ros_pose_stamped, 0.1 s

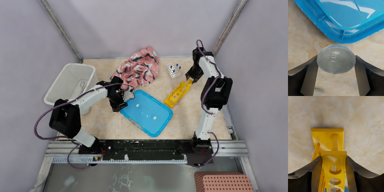R 436 -334 94, 18 -17 -97, -70 -71 -1, 38. L 258 184 59, 6 -19 -98, -94 -33 1, 60. Camera -107 -23 859, 48 3 -87, 0 -100 -3
right_pose: {position: {x: 0.4365, y: -0.3336, z: 0.0944}, orientation: {x: 0.917, y: -0.378, z: 0.117, w: 0.043}}
right_gripper: {position: 0.0378}
left_pose: {position: {x: 0.2579, y: 0.1841, z: 0.0587}, orientation: {x: 0.813, y: -0.574, z: 0.078, w: 0.060}}
left_gripper: {position: 0.0605}

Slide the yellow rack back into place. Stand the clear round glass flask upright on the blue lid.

right_pose: {position: {x: 0.4478, y: -0.3436, z: 0.0905}, orientation: {x: 0.916, y: -0.381, z: 0.113, w: 0.045}}
right_gripper: {position: 0.0000}
left_pose: {position: {x: 0.2553, y: 0.1502, z: 0.0799}, orientation: {x: 0.785, y: -0.611, z: 0.082, w: 0.062}}
left_gripper: {position: 0.0202}
